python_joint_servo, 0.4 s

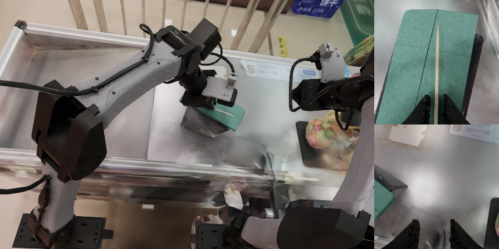R joints -27 85 94 -72 -20 -34, 327 -327 270, 53 12 -84, 20 -98 -1, 29. L joints -38 120 113 -61 29 65, 334 -129 165, -4 -57 -82, -95 28 -14, 14. Camera -3 1 708, 44 -11 -89, 4 -99 14
right.servo_j([-0.468, 1.487, 1.647, -1.263, -0.345, -0.585])
right.gripper.move(0.029)
left.servo_j([-0.659, 2.094, 1.965, -1.068, 0.500, 1.139])
left.gripper.move(0.014)

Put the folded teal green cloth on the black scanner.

right.gripper.move(0.030)
left.servo_j([-0.646, 2.076, 2.136, -1.220, 0.488, 1.082])
left.gripper.move(0.015)
